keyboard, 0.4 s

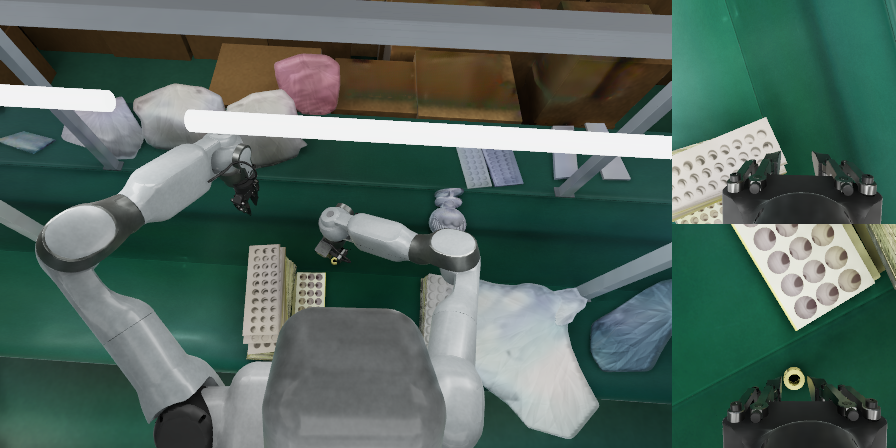R 3 1255 460, 0 100 0, -86 0 51, 32. L -242 971 517, 0 100 0, 36 0 93, 37. Camera 1280, 1 90 43, 100 -1 0

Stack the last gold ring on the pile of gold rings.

R> d13 r25 s11 q3 z6
